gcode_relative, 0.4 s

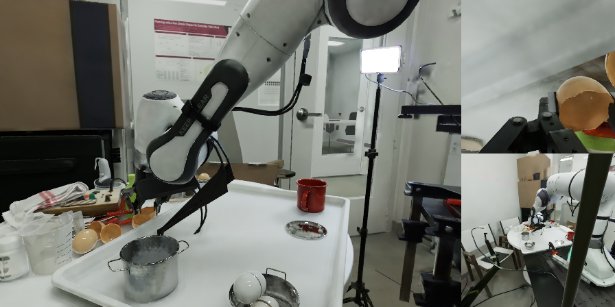R 816 -42 25, 35 -23 -91, 52 85 -1, 44. Camera 330 511 309, 39 -90 -17, -92 -40 0

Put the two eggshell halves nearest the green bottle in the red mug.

G91 G1 X-0.2 Y0.6 Z2.7 A0.0 B0.1 C0.0 S3.3
